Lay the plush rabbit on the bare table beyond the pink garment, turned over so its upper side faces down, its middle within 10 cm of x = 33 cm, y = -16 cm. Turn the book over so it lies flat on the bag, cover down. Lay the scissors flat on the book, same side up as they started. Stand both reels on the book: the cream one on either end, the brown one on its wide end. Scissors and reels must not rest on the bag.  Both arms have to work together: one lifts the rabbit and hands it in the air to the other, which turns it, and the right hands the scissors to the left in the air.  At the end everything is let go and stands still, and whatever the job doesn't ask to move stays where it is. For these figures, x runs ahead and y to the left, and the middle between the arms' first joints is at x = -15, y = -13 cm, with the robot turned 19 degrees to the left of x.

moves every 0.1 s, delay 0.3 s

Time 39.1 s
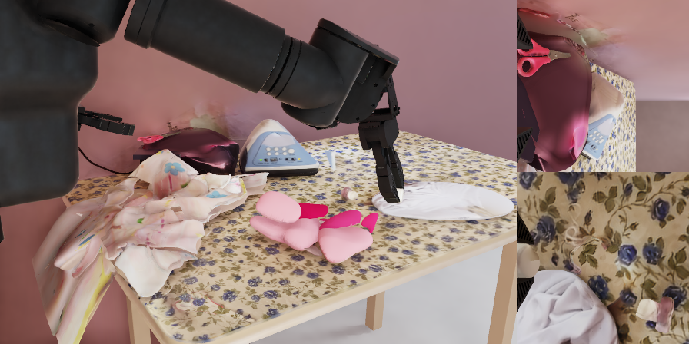C518 R572599508530595510544477587031e521526419 L419576560575534556559502419072e315535463

R470474472524487513490 L500502497
R466477475524491514490 L500502498
R457481486524495516490 Le491491515
R450484494523498518490 Le489488518
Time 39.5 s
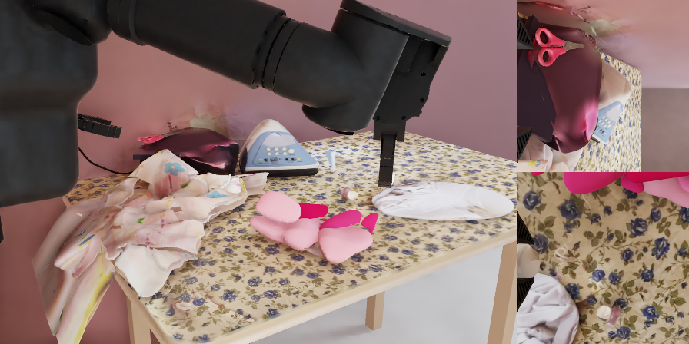C518 R562586497508588546523453585031e523520388 L415575554577536552556500417072e309523464

R441489507520501520490 L500502498
R438493516517503521490
R435498524513503520490e491519495
R438501528510504520490e491526501 Le493492514
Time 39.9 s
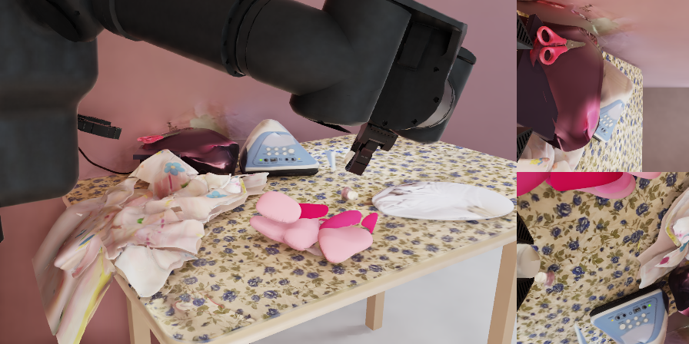C518 R543575495485564576533431565031e519516371 L415576554577537552556500417072e306521467

R438499535508504520490 Le492491515
R440501537505503520490
R441500541504502519490
R442502542502502518490
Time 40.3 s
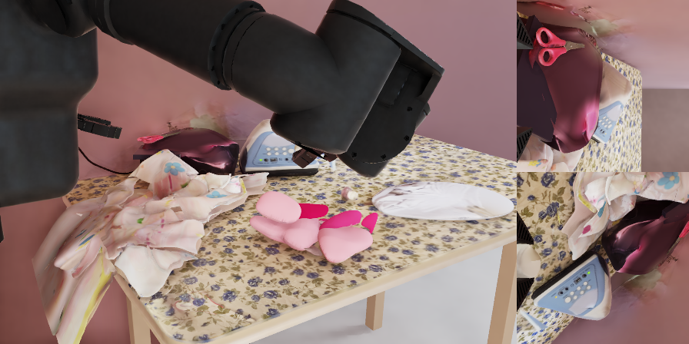C518 R519573506475542587557433548031e515523370 L415576554577536552556500417072e306520469

R443502544501501517490
R444502544500500516490e481542535
R447501546499500515490e477541540 Le497496508
R448501546498500515490 Le497496507
